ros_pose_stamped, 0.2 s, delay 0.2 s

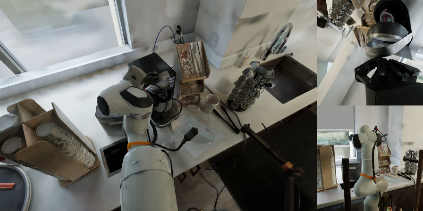R 701 -308 424, 50 -80 -34, 63 60 -49, 0. Camera 197 -61 958, 51 -27 -82, -47 -89 0
pose: {position: {x: 0.7008, y: -0.3084, z: 0.4240}, orientation: {x: 0.188, y: 0.797, z: -0.405, w: 0.407}}
gripper: {position: 0.0000}

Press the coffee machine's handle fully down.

pose: {position: {x: 0.6390, y: -0.3194, z: 0.3899}, orientation: {x: 0.327, y: 0.742, z: -0.332, w: 0.482}}
gripper: {position: 0.0004}
